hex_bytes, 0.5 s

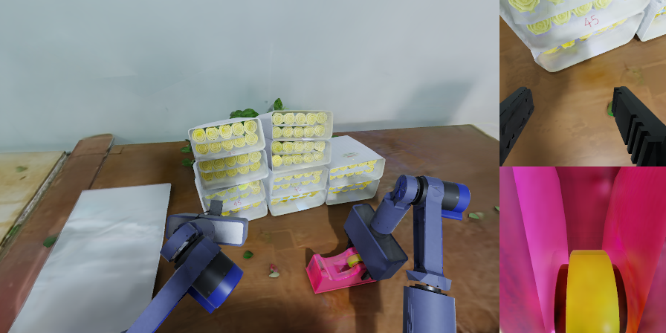R 289 606 294, 0 100 0, 19 0 -98, 74. L -70 503 340, 7 78 63, 99 -1 -10, 46. Base. Camera 674, 1 67 74, 100 -1 0

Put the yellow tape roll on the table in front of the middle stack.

7CE7FF60C7F97FA8082DE4B9A50A4D8958E375B71C800800800
